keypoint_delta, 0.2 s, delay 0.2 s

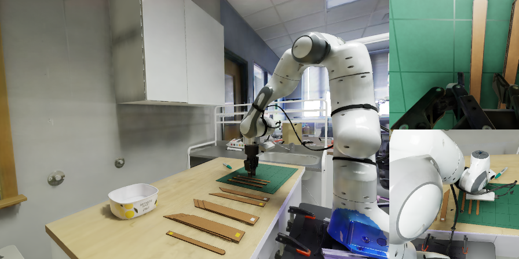R 304 333 1023, 0 100 0, -65 0 -76, 39. Camera 362, 0 7 100, 100 4 0

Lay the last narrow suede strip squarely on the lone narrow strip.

R473456456498500497504500503
